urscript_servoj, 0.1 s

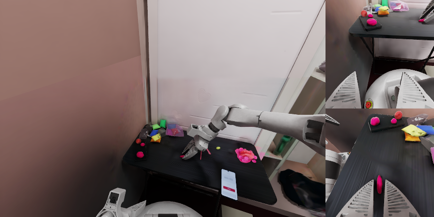R joints -7 -48 -85 -80 28 -21 54, 404 -108 21, 4 50 -87, 100 -9 0, 27. L joints 122 8 4 -141 1 44 -4, 188 168 -22, 69 -15 -71, -21 -98 0, 119. Base. Camera -121 24 645, 86 0 -50, -1 -100 0
servoj([-0.1152, -0.8450, -1.4768, -1.3941, 0.4871, -0.3693, 0.9393]) # right
rq_move(199) # right
servoj([2.1355, 0.1483, 0.0776, -2.4694, 0.0203, 0.7631, -0.0670]) # left
rq_move(2) # left
set_base([0.000, 0.000, 0.0000])

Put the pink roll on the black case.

servoj([-0.1163, -0.8380, -1.4775, -1.3857, 0.4864, -0.3675, 0.9389]) # right
rq_move(210) # right
set_base([0.000, 0.000, -0.0004])
